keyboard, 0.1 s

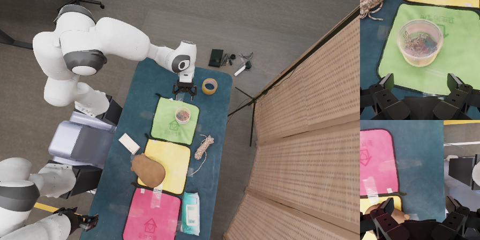R -378 709 -196, -1 100 0, -96 -1 27, 85. L 26 917 383, -5 83 -55, -100 -1 8, 85. Camera 1010, 0 97 26, 100 0 0

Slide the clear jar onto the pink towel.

-
